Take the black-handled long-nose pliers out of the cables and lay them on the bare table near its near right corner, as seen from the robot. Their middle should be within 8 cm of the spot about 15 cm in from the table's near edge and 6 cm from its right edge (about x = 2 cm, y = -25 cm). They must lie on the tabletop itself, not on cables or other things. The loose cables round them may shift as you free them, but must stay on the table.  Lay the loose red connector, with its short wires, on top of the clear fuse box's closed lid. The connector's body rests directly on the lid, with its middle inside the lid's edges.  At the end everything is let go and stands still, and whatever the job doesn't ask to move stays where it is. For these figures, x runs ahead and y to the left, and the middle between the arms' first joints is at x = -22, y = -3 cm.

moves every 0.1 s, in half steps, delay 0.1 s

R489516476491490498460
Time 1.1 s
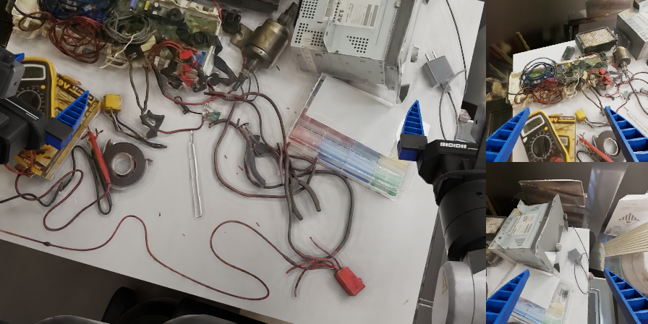C581 R574698300509558581599499489102e569691189 L436703311538560570587501452102e413692206

R476532452483480497460
R485528458485484497460e552474465
R487526458485484497477e562466465
R477534447482478493489
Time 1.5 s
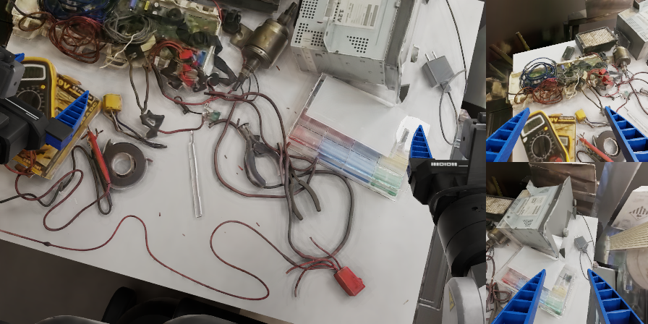C581 R569703292500567575600498502049e575687184 L436703311538560570587501452102e413692206

R485530456485484495500
R481530455485482497500e552462473
R477534447483478495500e565448471
R485530454485482495500
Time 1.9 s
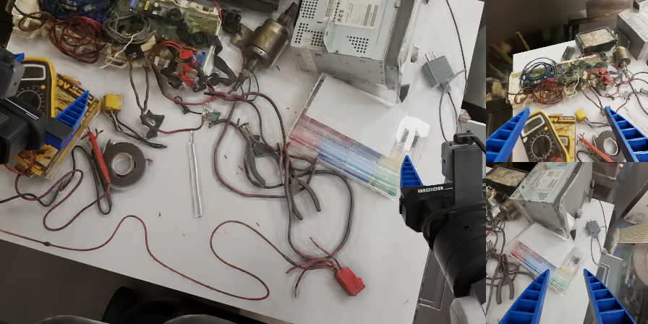C581 R565709283493574567599496515047e583682179 L436703311538560570587501452102e413692206

R481530457485482497500
R475534448481478498500e545456489
R481528457485484497500e549450492
R485530456485482495500
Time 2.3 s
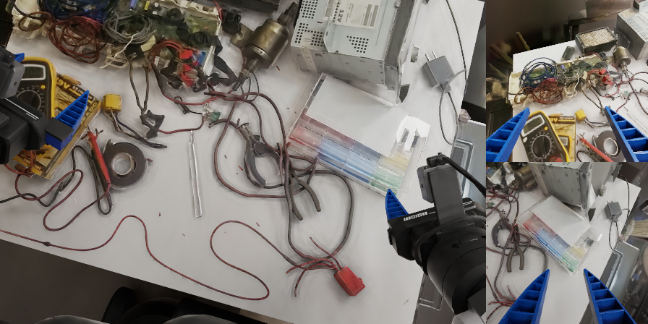C581 R561715274486581557596497528047e592674176 L436703311538560570587501452102e413692206

R475536446481478496500
R483530455485484497500e533460504
R481530457485482497500e538454507
R479536445481476496500
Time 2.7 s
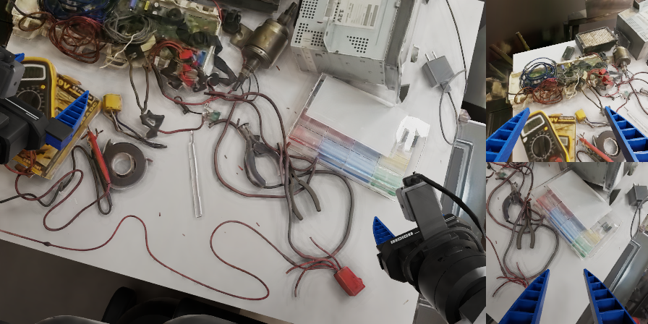C581 R556722264480588544591499542047e599666176 L436703311538560570587501452102e413692206

R483528456485482497500
R483528456485484497500e522474518
R478532453483480495500e526470525
R483530456485482495500
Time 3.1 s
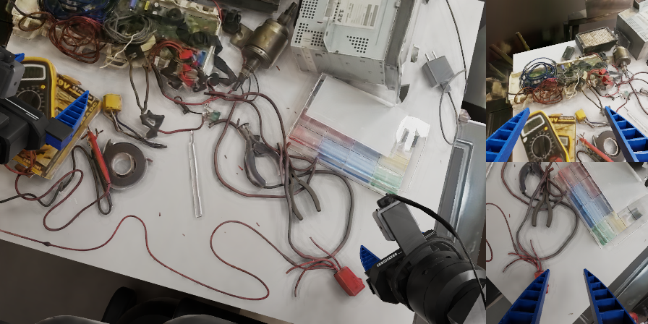C581 R552728254477593530584503554047e602662179 L436703311538560570587501452102e413692206

R487524466487484496500
R488520470487486498500
R489516476489488498500e516478531
R490514480489488498500e521474535
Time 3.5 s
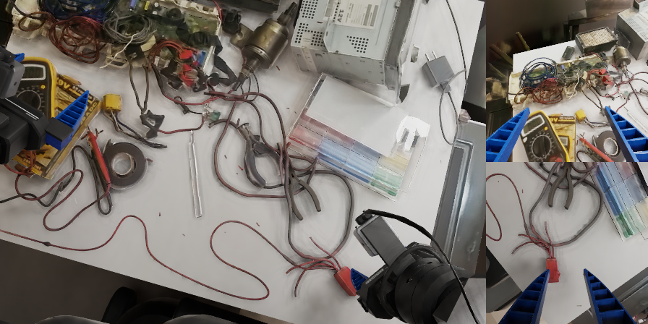C581 R549732247476595520578507562047e604660183 L436703311538560570587501452102e413692206

R499510486493490497500
R498508490493492497500
R498508488491492498500
R494508491492490500500e511482533
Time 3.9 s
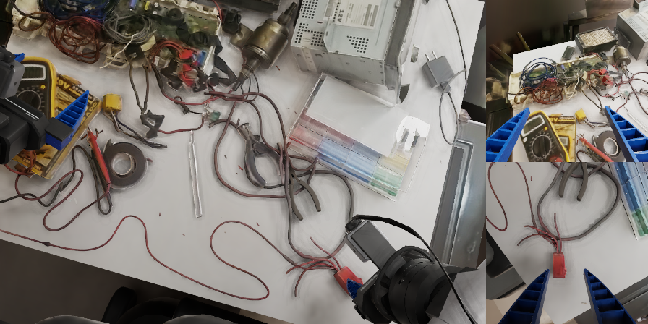C581 R548734245476596514575509566047e606657187 L436703311538560570587501452102e413692206

R494508491494490499500e513476536
R502508491493490497500
R498506490491492498500
R499504496496496499500
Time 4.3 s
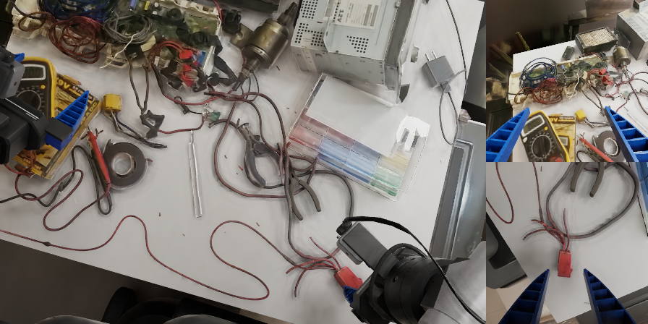C581 R548735242477597506570512571047e608655193 L436703311538560570587501452102e413692206

Re504490511
Re505490507
R504500499
hold
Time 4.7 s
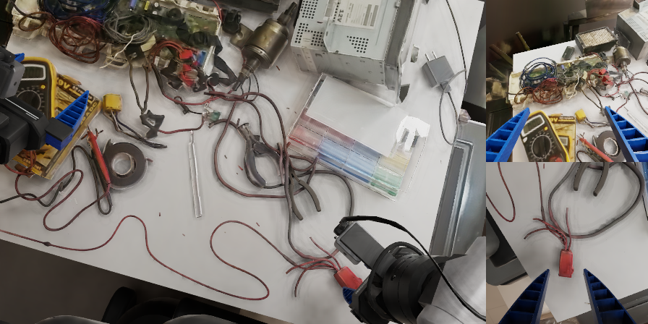C581 R547735242476597506569513571047e608655194 L436703311538560570587501452102e413692206

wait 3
R496518501
R492532502
R487534498
R491520498e500500510
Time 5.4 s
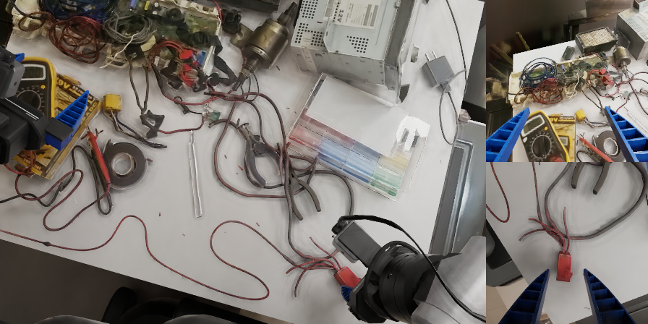C581 R546740243477597506569512571047e607657195 L436703311538560570587501452102e413692206

R493516497e503494514
R498516500500502498500
R498516498
R494514499
